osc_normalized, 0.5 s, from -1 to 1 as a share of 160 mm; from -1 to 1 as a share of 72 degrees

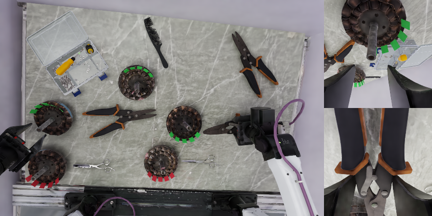R 336 -268 62, 3 -23 -97, -98 -19 1, 54. L 313 445 157, 21 -4 -98, 69 72 12, 50. Camera 477 96 804, -10 -8 -99, 5 -100 8

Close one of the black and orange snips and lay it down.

[0.000, -0.007, -0.131, -0.014, -0.007, -0.029, 0.68, 0.000, 0.000, 0.000, 0.000, 0.000, 0.000, -0.14]
